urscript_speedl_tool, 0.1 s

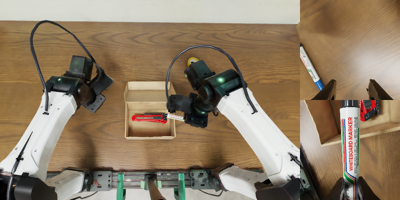R 153 623 148, -15 98 -11, 21 14 97, 14. L -184 660 229, 3 97 23, 78 12 -61, 36. Camera 788, 3 94 33, 100 -3 0

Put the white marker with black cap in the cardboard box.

speedl(in_tool([0.122, -0.079, 0.013, 0.08, -0.05, -0.28]), a=5) # right
rq_move(255) # right
speedl(in_tool([-0.059, -0.127, 0.034, -0.01, -0.06, -0.50]), a=5) # left
rq_move(142) # left
